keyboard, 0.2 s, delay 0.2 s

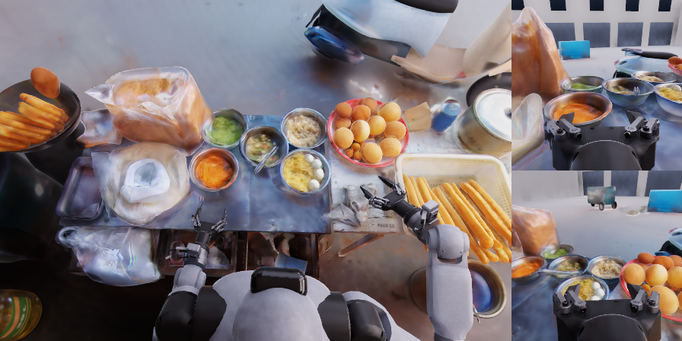R 405 952 413, -45 40 80, 87 0 49, 81. L -164 1106 378, 19 24 95, 98 0 -20, 90. Camera 1264, 0 90 44, 100 0 0

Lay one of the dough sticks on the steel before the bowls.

R> d21 r7 w9 k5 q6 l1 x11 L> a6 r5 s16
